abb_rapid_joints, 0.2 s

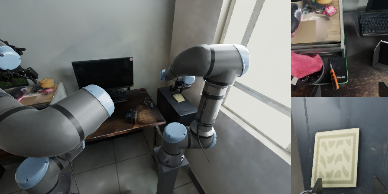R joints -107 -90 -122 -46 93 162, 429 -574 150, 22 0 -98, -2 100 -1, 77. L joints -45 -54 -110 -86 71 42, 377 381 426, 47 1 -88, -2 -100 -2, 87. Camera -422 -21 760, 80 -26 -55, -31 -95 0
T_ROB_R: MoveAbsJ [-107.0,-89.8,-122.0,-45.9,93.5,161.8], vmax, fine, tool0;
T_ROB_R: g_MoveTo 76.9;
T_ROB_L: MoveAbsJ [-45.3,-54.1,-109.5,-85.6,70.9,42.3], vmax, fine, tool0;
T_ROB_L: g_MoveTo 87.5;

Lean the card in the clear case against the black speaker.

T_ROB_R: MoveAbsJ [-108.5,-88.1,-123.4,-46.8,93.8,160.4], vmax, fine, tool0;
T_ROB_R: g_MoveTo 87.6;
